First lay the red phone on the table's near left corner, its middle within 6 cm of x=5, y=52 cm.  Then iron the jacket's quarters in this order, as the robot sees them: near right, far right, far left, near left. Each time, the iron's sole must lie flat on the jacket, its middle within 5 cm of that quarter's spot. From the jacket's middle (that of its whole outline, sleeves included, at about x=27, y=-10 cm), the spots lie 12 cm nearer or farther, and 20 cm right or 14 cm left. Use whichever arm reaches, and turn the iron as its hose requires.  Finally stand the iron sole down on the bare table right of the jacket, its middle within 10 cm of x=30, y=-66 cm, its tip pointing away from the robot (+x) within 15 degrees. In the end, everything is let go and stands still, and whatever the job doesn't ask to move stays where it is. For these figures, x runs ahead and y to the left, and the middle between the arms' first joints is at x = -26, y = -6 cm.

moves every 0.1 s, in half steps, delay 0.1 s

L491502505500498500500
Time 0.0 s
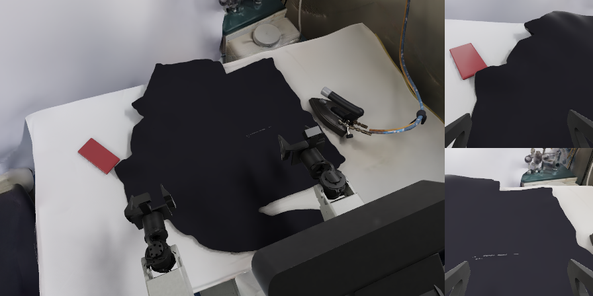C568 R556708348466533588593502536089e608701198 L443715302467539586593499536089e506700156

L487506512498496499500
L467510528497490497500
L451514541495486496500
L465508533497490497500e483520547
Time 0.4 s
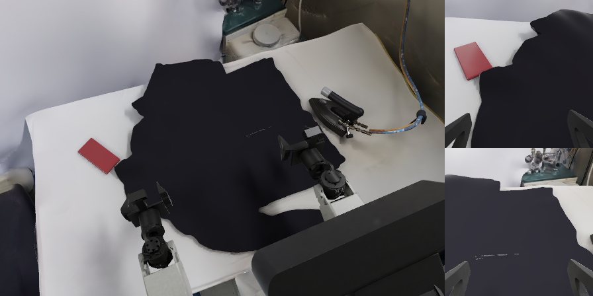C568 R556708348465533588593502536089e608701198 L438717305464541584592500540089e505702161

L466504536498488495500e482520551
L455514536494482493500
L445520545492480493500
L467504539498488495500
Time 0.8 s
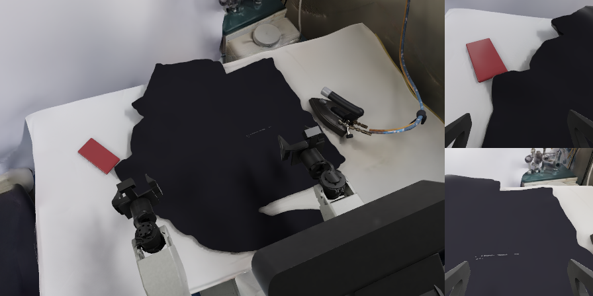C568 R556708348465533588593502536089e608701198 L429720311457546578587499549089e502706172

L469502539496486494500e482514555
L457512537492480493500e480514565
L445522545490478494500
L467502539497488497500
